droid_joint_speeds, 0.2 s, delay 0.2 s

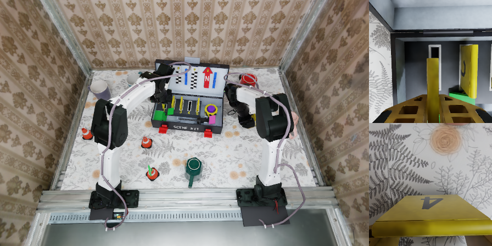R joints 10 121 82 -59 33 105, 368 -317 30, 1 -57 -82, -100 0 -1, 55. L joints -30 119 101 -51 -8 -18, 440 111 98, 35 -3 -94, -12 -99 -1, 7. Camera -159 8 901, 51 0 -86, -1 -100 -1

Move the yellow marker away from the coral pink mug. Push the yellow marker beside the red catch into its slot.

[0.00, 0.00, 0.00, 0.00, 0.00, 0.00, 0.52, 0.00, -0.01, -0.02, 0.02, 0.00, -0.01, 1.00]
